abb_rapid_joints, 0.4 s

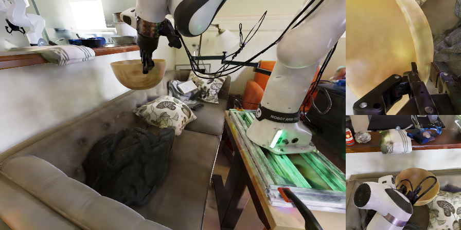R joints -34 -13 29 -145 -43 150 0, 509 -112 559, 31 -48 -82, -40 72 -57, 25. Camera 319 483 681, 10 -86 -50, -99 -12 0
MoveAbsJ [-34.4,-13.5,28.5,-145.3,-43.2,149.5,0.0], vmax, fine, tool0;
g_MoveTo 24.6;

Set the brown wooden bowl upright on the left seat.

MoveAbsJ [-42.6,-15.0,36.1,-159.2,-57.5,148.1,33.7], vmax, fine, tool0;
g_MoveTo 0.2;
